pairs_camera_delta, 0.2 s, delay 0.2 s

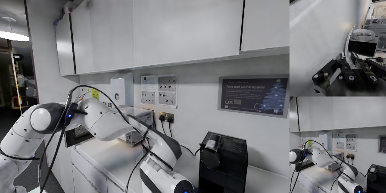R 61 422 648, -16 41 90, -12 -91 40, 24. Camera 541, -2 -99 -13

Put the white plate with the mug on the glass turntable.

position x=+0 y=-2 z=+1 rotation rx=-0.2 ry=+0.3 rz=+0.4 grip=+1
